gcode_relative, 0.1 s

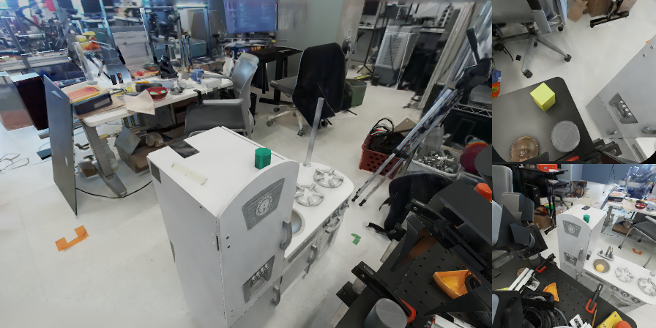R 193 157 653, 40 58 -71, 88 -45 13, 61. Camera 232 460 997, 59 -57 -57, -69 -72 1

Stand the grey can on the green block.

G91 G1 X0.9 Y6.0 Z-7.2 A-1.1 B1.6 C1.0 S61.5
